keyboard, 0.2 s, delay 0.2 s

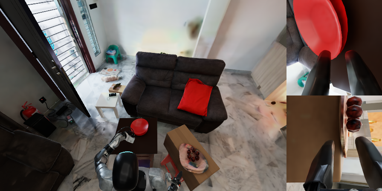R 276 1077 195, 63 11 76, 9 -99 8, 28. L -129 963 476, 42 71 57, -40 71 -58, 20. Camera 1808, -1 71 70, 100 2 0

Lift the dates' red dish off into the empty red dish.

esc
